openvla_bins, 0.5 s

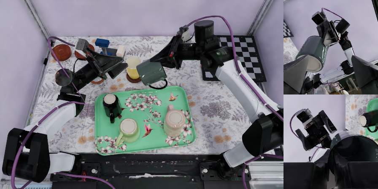R 44 -125 772, -88 -8 47, 35 56 75, 8. L -72 -113 755, 81 -59 -2, -8 -7 -99, 88. Camera 948, -3 -51 -86

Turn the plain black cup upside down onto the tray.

130 126 126 125 124 131 0 129 132 129 128 128 128 255
